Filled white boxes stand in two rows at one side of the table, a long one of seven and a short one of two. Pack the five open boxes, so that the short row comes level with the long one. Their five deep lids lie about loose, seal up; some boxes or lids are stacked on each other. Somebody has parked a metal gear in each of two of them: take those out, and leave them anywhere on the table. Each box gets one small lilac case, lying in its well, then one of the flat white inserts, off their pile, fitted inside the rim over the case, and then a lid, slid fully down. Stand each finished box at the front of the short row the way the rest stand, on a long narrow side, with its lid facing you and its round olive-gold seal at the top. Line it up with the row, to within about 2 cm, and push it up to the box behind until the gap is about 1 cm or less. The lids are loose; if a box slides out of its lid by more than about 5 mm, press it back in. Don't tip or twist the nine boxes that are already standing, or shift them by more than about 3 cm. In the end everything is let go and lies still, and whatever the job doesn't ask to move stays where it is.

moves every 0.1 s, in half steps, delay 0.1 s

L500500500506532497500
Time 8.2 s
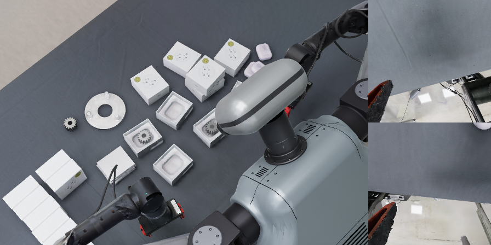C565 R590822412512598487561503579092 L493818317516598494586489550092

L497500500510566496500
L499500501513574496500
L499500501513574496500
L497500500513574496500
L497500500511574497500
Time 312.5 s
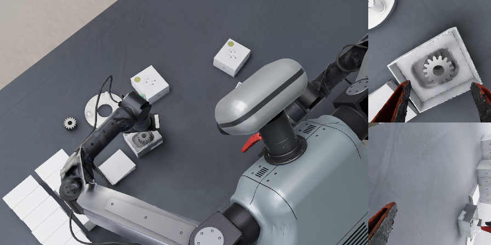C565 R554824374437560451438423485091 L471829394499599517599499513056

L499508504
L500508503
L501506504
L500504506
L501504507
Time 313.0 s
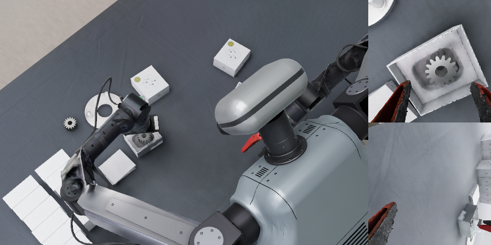C565 R554824374437560451438423485091 L471830394499599516599499513056

L503504506
L503504506
L503504506
L501504507
L501504507
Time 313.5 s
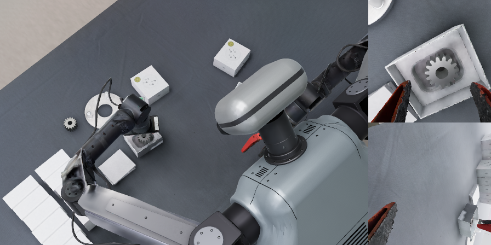C565 R554824374437560451438423485091 L471832394499599516599499513056

L500504506
L501504504
L501504504
L501504504
L500502506
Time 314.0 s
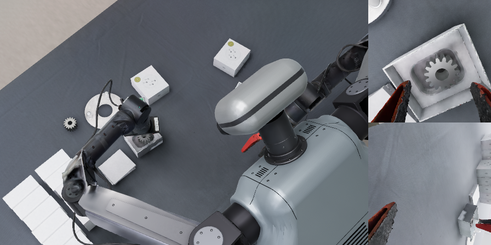C565 R554824374437560451438423485091 L471833394499599516599499513056

L500500506
L500500506
L501500507
L501500507
L501500504
hold
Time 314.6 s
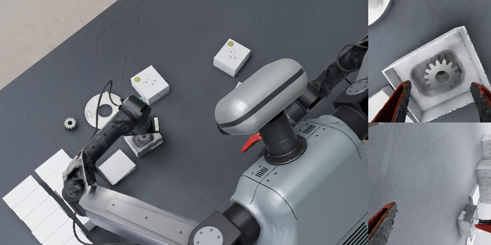C565 R554824374437560451438423485091 L471833395499599517599499513056

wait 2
L500502500
L501506501
L501510501
L501510501
L501514501
L500520500
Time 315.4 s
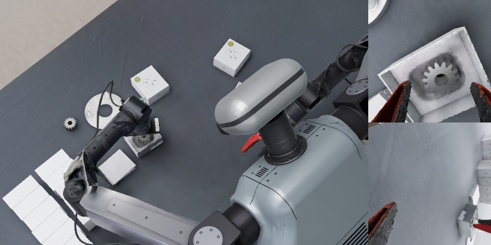C565 R554824374437560451438423485091 L471835395499598517599499512056

L501526499
L500526500
L500516500
L501508501
L500502503501502501460
